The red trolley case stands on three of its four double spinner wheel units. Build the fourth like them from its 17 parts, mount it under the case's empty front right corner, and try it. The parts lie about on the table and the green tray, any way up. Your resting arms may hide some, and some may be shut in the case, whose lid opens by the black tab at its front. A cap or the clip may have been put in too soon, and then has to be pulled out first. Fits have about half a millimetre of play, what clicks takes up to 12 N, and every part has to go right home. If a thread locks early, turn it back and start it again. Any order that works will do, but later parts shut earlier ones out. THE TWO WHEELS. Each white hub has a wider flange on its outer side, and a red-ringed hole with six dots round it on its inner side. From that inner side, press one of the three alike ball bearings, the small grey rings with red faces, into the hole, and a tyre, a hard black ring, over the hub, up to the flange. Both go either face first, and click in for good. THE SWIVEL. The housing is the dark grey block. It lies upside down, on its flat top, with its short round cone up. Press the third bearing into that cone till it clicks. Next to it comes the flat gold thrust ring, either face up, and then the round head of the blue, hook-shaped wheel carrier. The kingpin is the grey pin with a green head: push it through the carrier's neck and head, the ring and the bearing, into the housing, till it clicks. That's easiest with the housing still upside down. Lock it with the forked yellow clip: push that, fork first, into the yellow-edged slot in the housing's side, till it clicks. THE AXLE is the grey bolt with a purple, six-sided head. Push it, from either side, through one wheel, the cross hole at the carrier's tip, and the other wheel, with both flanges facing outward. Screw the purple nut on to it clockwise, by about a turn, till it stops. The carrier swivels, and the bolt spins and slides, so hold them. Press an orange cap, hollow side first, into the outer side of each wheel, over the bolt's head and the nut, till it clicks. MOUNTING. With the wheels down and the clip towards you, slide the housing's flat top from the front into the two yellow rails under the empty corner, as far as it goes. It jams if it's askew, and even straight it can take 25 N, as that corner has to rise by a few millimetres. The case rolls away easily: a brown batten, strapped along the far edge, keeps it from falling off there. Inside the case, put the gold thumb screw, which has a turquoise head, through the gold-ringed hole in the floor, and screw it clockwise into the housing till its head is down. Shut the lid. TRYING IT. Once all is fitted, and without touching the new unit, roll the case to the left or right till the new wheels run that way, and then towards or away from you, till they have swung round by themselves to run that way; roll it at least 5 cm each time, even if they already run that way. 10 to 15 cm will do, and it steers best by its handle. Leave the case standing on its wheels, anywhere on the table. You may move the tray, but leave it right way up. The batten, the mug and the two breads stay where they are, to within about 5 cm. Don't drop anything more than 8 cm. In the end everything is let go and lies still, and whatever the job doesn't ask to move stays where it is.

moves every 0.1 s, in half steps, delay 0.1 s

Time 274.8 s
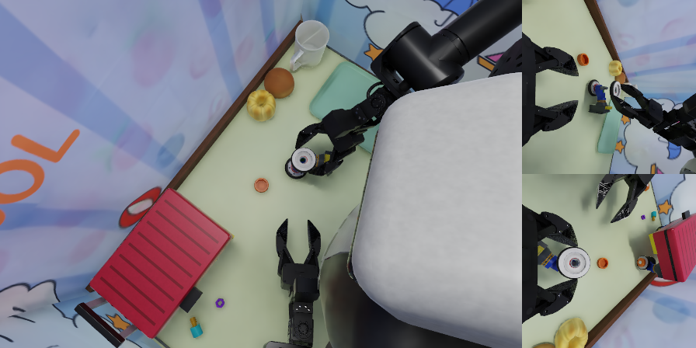C577 R524693303444578473455499589067e621592356 L522697266505538592600500494050e510624135

R494510502
R498512501500500497490
R497512500
R496508501
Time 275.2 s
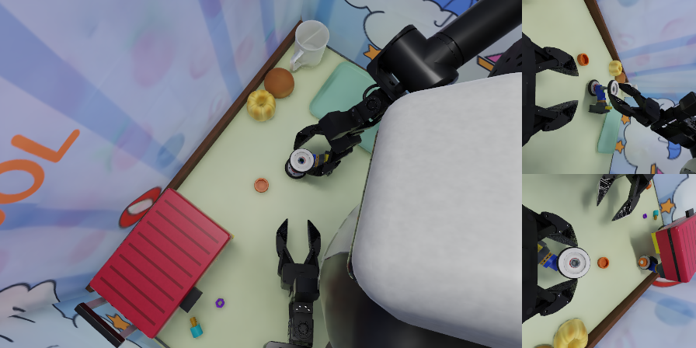C577 R523695303445579473455499589067e621594356 L522697266505538592600500494050e510624135

R496504501
R498502501
hold
hold
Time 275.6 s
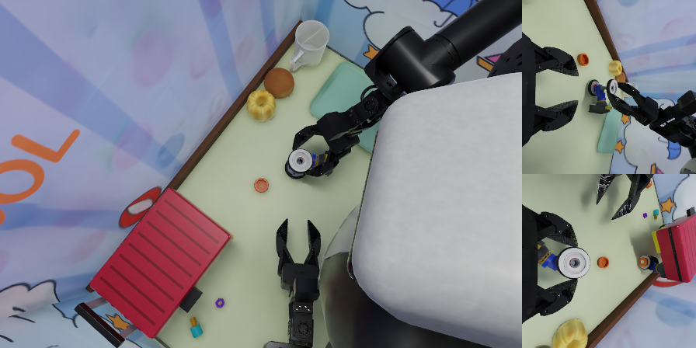C577 R523696304445579473455499589067e621596356 L522697266505538592600500494050e510624135

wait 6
R498502501499500498490
hold
R497502502
R498502501
R500504500
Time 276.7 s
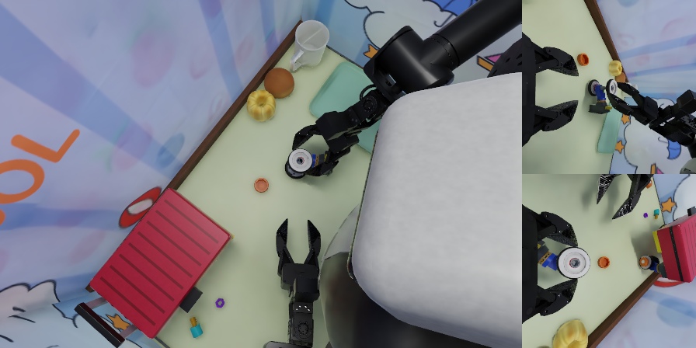C577 R523696304445579473455499589067e621596356 L522697266505538592600500494050e510624135

hold
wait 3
R502504499
R502506499
R502506499
